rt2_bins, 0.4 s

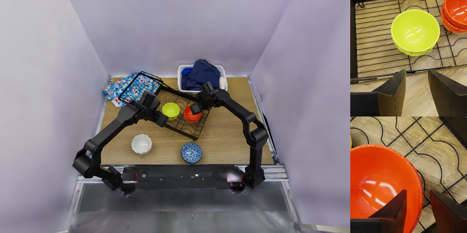R 421 -120 108, 27 28 -92, 43 -89 -15, 24. L 327 141 213, 48 -33 -81, -58 -82 0, 23. Camera -122 50 957, 50 -1 -87, -1 -100 1

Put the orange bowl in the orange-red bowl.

0 110 107 165 126 113 126 184 128 128 128 128 128 128 185
